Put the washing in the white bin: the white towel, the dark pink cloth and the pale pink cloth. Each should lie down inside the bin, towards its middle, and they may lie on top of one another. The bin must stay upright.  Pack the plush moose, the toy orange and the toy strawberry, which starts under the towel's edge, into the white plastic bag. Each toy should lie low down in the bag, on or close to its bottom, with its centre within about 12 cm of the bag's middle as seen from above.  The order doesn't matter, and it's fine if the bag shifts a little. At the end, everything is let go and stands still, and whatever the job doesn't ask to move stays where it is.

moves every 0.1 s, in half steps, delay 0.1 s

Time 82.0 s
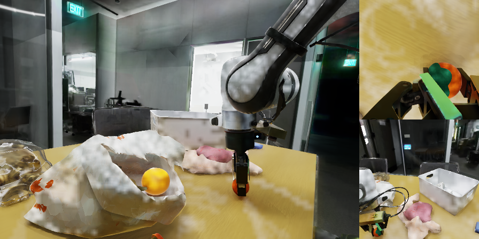C508 R545564377513599497476500403041e597429303

R458340476502492516490
R437368459501492517490
R423406450498492516490
R413442443495492515490
R432472452493494509490
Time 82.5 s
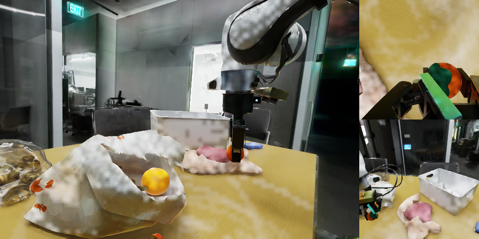C508 R537540375507600502479504402041e607434288

R426490453490496508490
R419502451490496508490
R404506447491496510490
R414508454491498510490
R408510456493498509490
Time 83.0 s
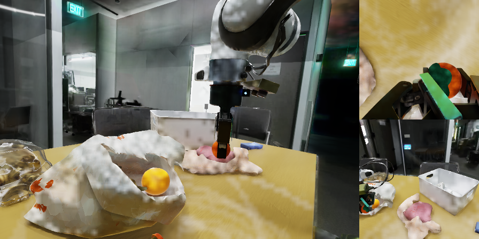C508 R527537368503600503482503402041e608434288

R402512456492498512490
R391514452492496512490
R406514457492498512490
R406518457492498512490
R404522456492498512490
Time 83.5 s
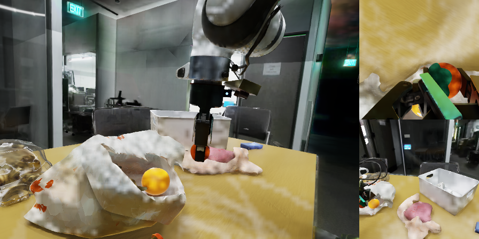C508 R512538362498600504484503401041e604432293

R395524451492498512490
R411522457491498510490
R424544462491500510490
R434566471490500513490
R441584473490500513490e442482580
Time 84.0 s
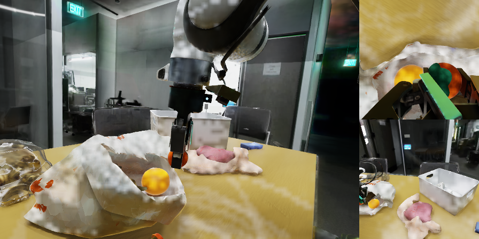C508 R500541357494600505485504401041e599430298

R456576477491502510490
R464574480490502508490
R470566486493502509490
R472560490495500509490
R476556490497500508490
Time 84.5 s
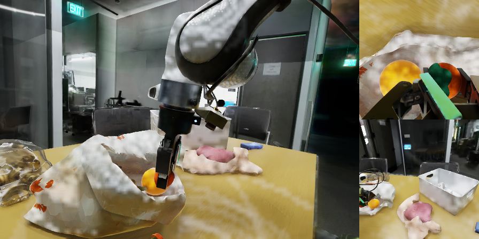C508 R492553355488599502485501401041e591427309

R481548491496500506490
R484542494
R488536496498502505490
R488532498
R490532498
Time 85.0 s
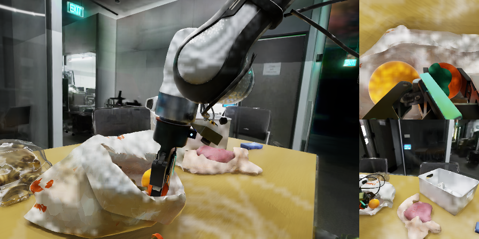C508 R489559354484599501486499401041e587427314

R493532499
R493528499499500503490
R496522500
R497518499
R498514501
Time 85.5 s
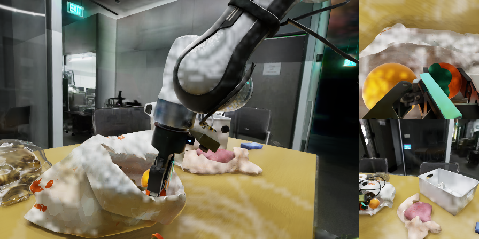C508 R488562354483599501485499401041e585427317

R498512501
R500512500
R500512500
R500510500
R500506500
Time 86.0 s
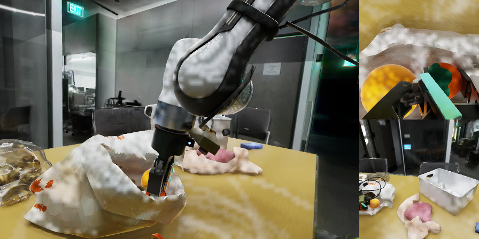C508 R488563354483598501485499401041e584427318

hold
hold
hold
hold
R500498500500500500518
R500498500500500500518
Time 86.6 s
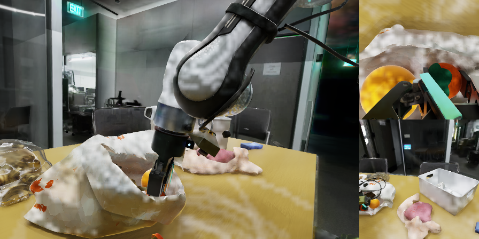C508 R488564354483598501486498401041e583427319

R500498500500500500518
R500498500500500500512
hold
hold
hold
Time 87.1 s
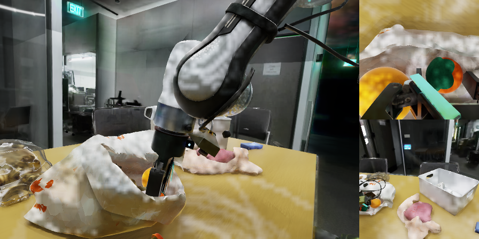C508 R488564354483598501486498401059e583427319

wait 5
R509450501499502498500
R520404500498504496500
R531360507498506494500
R538334508500504496500
R548334528496510495500
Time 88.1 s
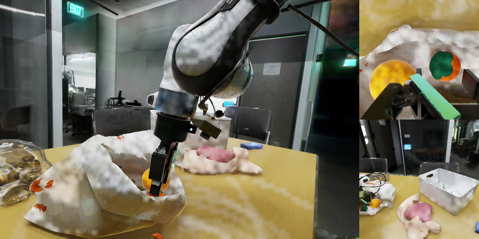C508 R490553356486599501482499402059e589427312

R557348543489516494500
R556388557484518494500
R549422566482518494500
R543450571482516494500
R531472554484510494500
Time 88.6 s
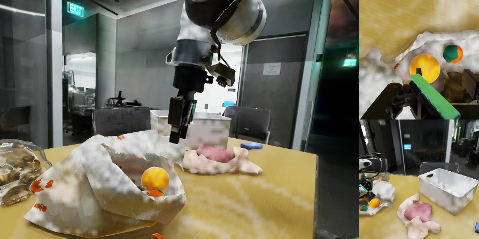C508 R499530365489599501471497404059e601429300

R533480558484510494500
R534484562485512495500
R539486573483514496500
R532490560486510497500
R535494563485510500500
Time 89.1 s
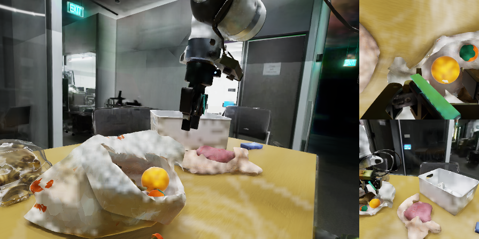C508 R507525379490599495459491409059e599429302

R538498566486510502500
R544502575484512504500
R536502561486508504500
R536504561484510504500
R537504563484510504500
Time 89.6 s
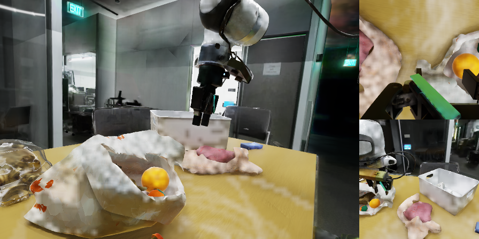C508 R515524392487599491450485415059e597428307

R541504572483514507500
R533504558485510506500
R532504560483510507500
R532504562483512507500
R536504572482514510500
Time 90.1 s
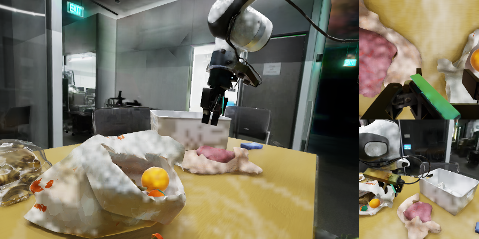C508 R524524404483598488442480421059e595427313

R529504559484510509500
R528504562483510511500
R527504565483512511500
R532504571483514511500
R525504559485512511500
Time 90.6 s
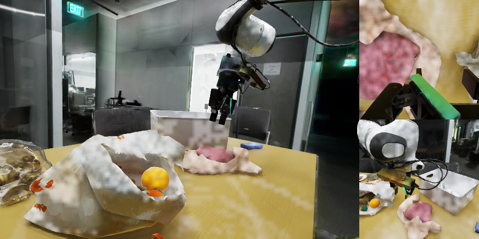C508 R532524416479597485434475429059e594426321

R526506563483512511500
R528506566484512513500
R532506576482514514500
R524506564486512512500
R526508567484512513500
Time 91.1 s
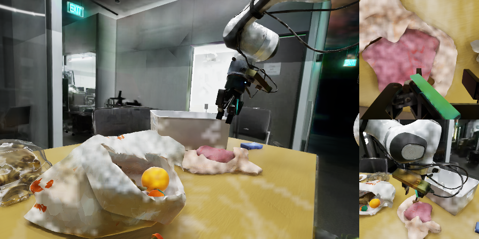C508 R541525429473595483428468439059e593427330

R527508569484512513500
R532508578484514513500
R525508565486510512500
R526522567488508512500
R524534568489506511500
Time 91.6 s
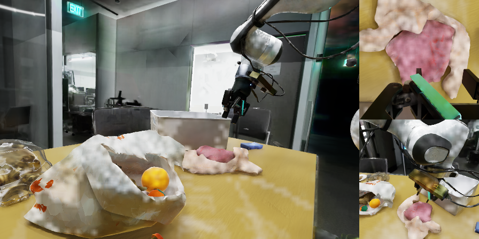C508 R548525440468593481423463448059e592428340

R526542572489504509500
R520538559490502508500
R511546547490500508500
R501548534492498508500
R497550523495496509500
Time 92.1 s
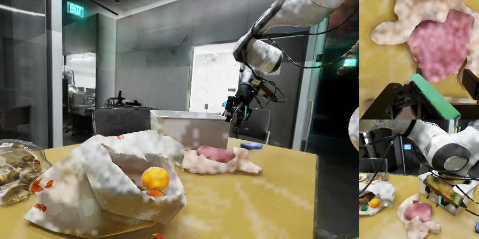C508 R554530451465592480421460453059e592432351

R495546519497496508500
R497540519497498508500
R497536519499498507500
R495532519500498506500
R495532519500498506500
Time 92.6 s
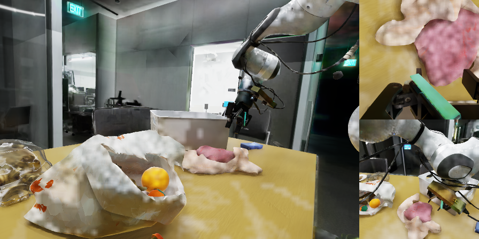C508 R555537453465591477422458453059e591434356

R495530519500498506500
R495530519500498506500
R494528518500500506500
R494522516500500506500
R492518512500500506500
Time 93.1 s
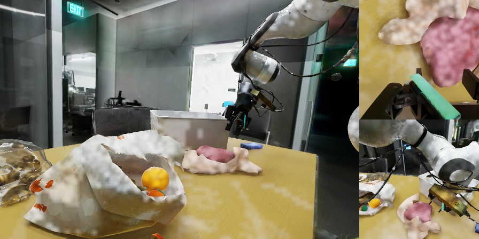C508 R556540454465591477422458453059e591435358

R494514511500498506500
R494512511500498506500
R494512511500498506500
R495514509
R496512506
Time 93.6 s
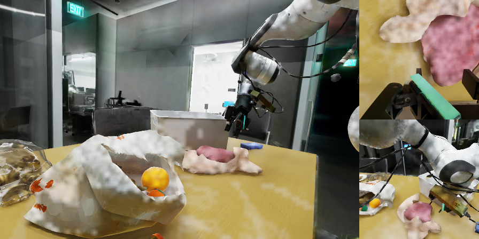C508 R555541455464590477423457453059e591436359

R497506503
hold
R498496501
R497496499
R498498496
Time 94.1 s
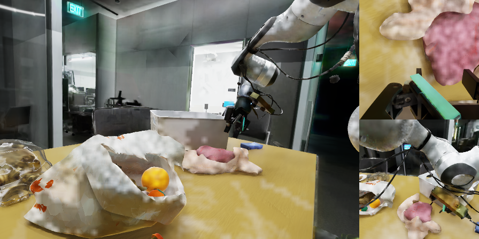C508 R555542456463590477424456453059e591437361

R498498496
R498498496
R498498496
R500498496
R500498496
R501498497
R501498497
R501498497
R501498497
R500498496
R500498496
R500498496
R500500496
R500500496
R500500496
R500502496
R483526496500500500529
R466550497500500500529
R452570500500500500526
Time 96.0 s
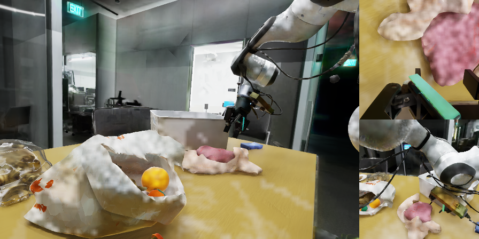C508 R554543455463590476424456452067e590437361

R453570507502500499516
R460572508502502499506
R466566508
R474558506
R479550507
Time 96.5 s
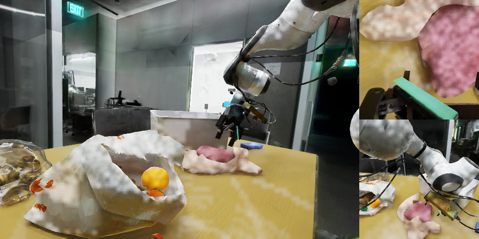C508 R548553453464590476424456452088e588438363

R480542508
R482536510
R482532510
R484530509
R484530509
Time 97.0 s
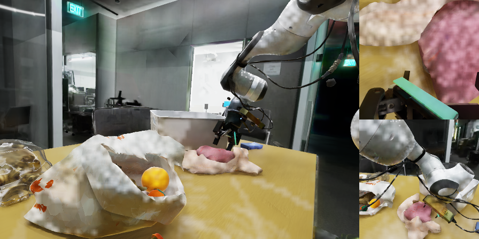C508 R545559452464590476424456453088e587440365

R484530509
R485526511
R488522512
R490518513
R491514515
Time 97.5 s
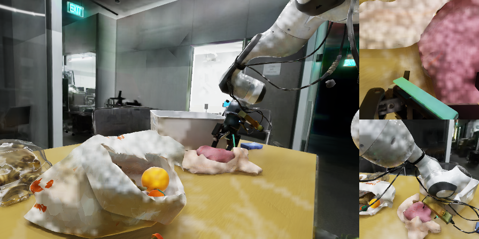C508 R544562451464590476423456453088e587440366

R491514515
R492512512
R495508509
R499504507
R500504506
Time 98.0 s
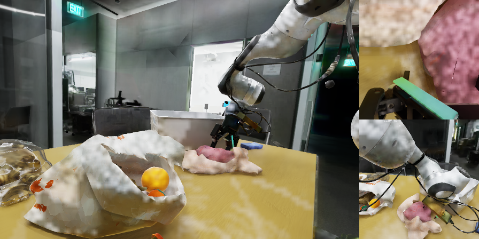C508 R543563452463590477423457453088e586441367

R500504506
R500504506
R502504504
R501502502
R503502501
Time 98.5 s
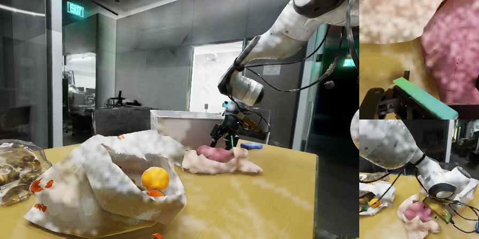C508 R543563453463590477424456452088e586441367

hold
hold
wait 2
R501502497498500501460
R501502497498500501460
R503502497500498500460
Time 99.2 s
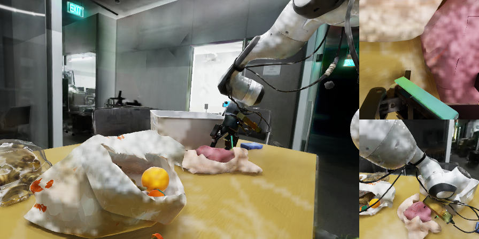C508 R543563454462590478424456452080e586441368

R503506492497498499460
R501510487497498499460
R502522480495498498460
R498536470492498497460
R498538468492496497467
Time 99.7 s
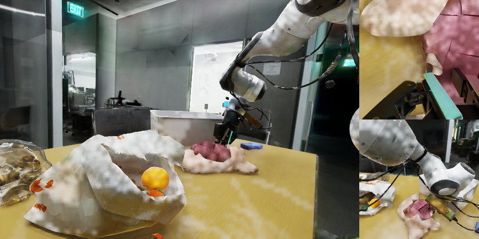C508 R543560456461590480424456452028e587440367

R499522477494498496477
R501520471494496496483
R499518472494496496483
R500518474494496496483
R502518473494496496490
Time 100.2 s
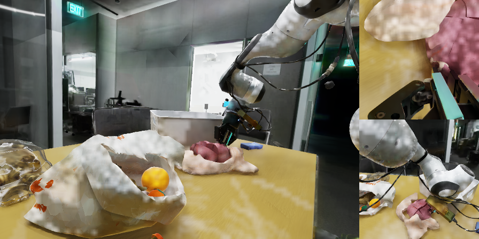C508 R543560456461590479424456452017e587441368

R502518473494496496490
R502518473494496496490
R502518473494496496490
R502516473494496496490
R502516473494496496490
R502516473494496496490
R502516473494496496490
R502516473494496496490
R502516473494496496490
R502516473494496496490
R502516473494496496490
R501502476494496496490
R502486478494496496490
R501470482494496496490
R502454484494498496490
R502442488496498495490
R504430490496498495490
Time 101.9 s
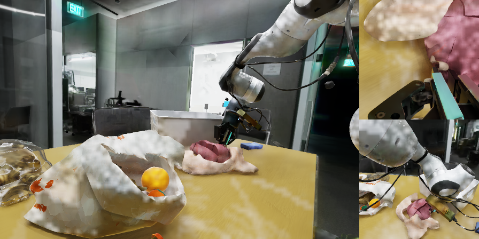C508 R543559456461589479425455452016e587441367

R506412489499494492490
R510396487500492489490
R511366485508480484490
R509340481513472479490
R509322479518464475490
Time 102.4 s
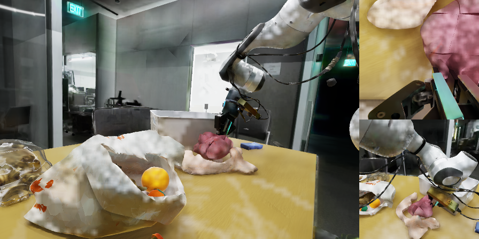C508 R543546458464591479427459445016e588439364

R507362475513474479490
R510364476515472479490
R514364477516468476490
R515348479519462473490
R514330481523460471490
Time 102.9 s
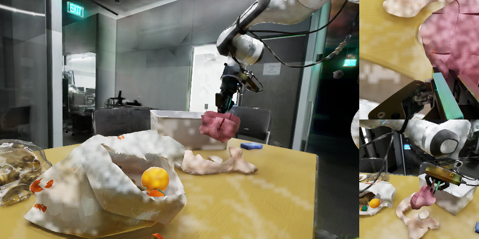C508 R542522458478596485437474427016e588434354

R514322481525458472490
R516320480525458472490
R518322480523458473490
R520372481515470479490
R519422483508484484490
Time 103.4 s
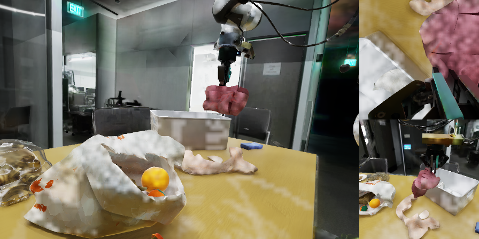C508 R542492458494600498456495410016e588431347

R520464485502494488490
R521486487500498489490
R519488488499498492490
R518486486499500492490
R512484488500500494490
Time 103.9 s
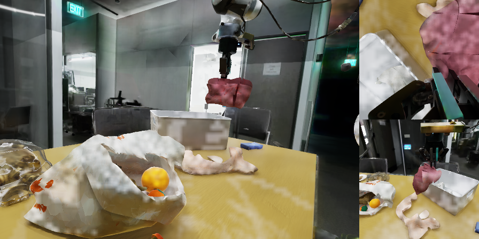C508 R543487457498600500461499408016e587430346

R509486490
R506490493
R504494494
R503498497
hold
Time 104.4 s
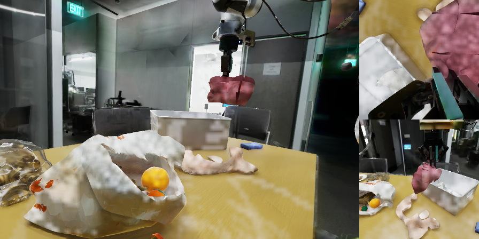C508 R544485456500600500462500408015e587430346

hold
hold
hold
hold
hold
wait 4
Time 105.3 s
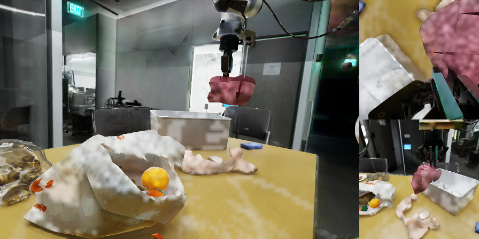C508 R544485456500600500461500408015e588430345

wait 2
R488498529507492501490
R478496557516484502490
R468496585520476502490
R472498574516478502490
R471500586518476501490
R467498598520474500490
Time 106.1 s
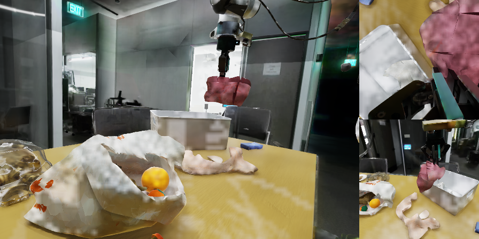C508 R541485463499600508467507406015e587431347

R461496609522470502490
R467498587517476499490
R467498592517474499490
R465496599520472500490
R460494612522470502490
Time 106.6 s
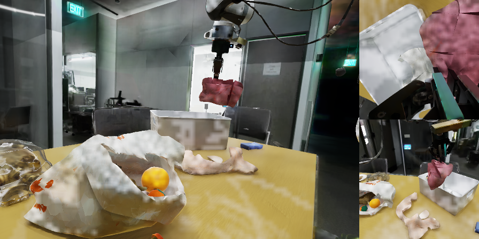C508 R537485475497598518478517404015e585433352

R468496589518476501490
R468498594518476501490
R465498599520474500490
R462496611522470502490
R470498590518476501490
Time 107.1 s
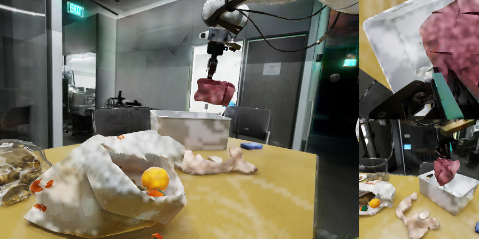C508 R531483490493595530493529405015e582437360

R470502595518476501490
R471502601520474500490
R464502612524470501490
R473504591518478501490
R478526587512482502490
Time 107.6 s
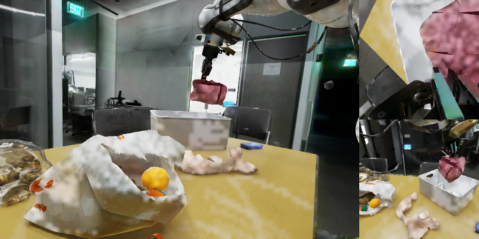C508 R525483503488591540506540409015e580442367

R480544586508484499490
R478558592506482500490
R483548579506486500490
R489562563502490499490
R496574547497494499490
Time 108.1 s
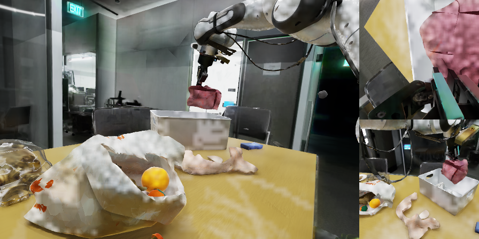C508 R521491513486590541514543411015e577450376

R498586538493496499490
R499572533496496500490
R500578530494496500490
R501582528493496499490
R502590525493496499490
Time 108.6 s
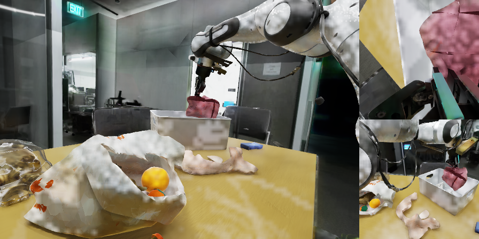C508 R521505516487592537515538409015e575456381

R502578525493496499490
R502582525493496499490
R500584526493496499490
R502594525492496497490
R501580523493496499490
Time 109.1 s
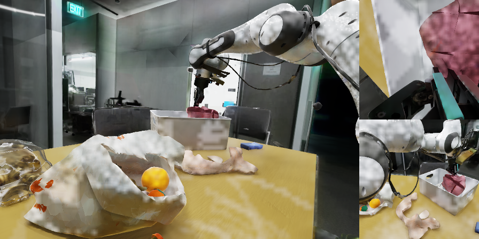C508 R521520516489595531516532407015e574461385

R500582526496496500490
R496586528496496500490
R495592530
R495580530
R495574535
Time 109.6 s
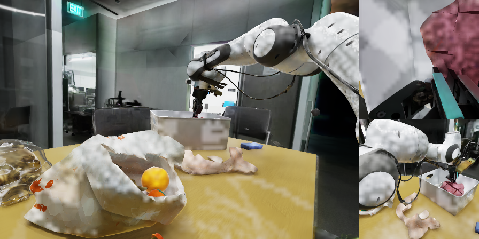C508 R520535517491596526516527405015e573468389

R496562536
R496554536505496502490
R496546536505496502490
R497542534505496502490
R497536529505496502490
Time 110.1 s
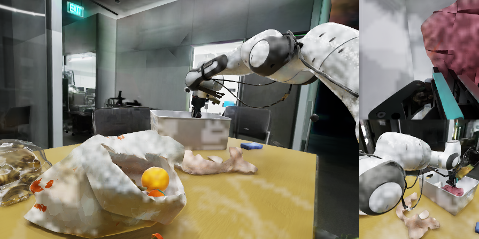C508 R520545520491596527516528405015e572474392

R496536528503496503490
R497536525
R497536525
R497536525
R499530524
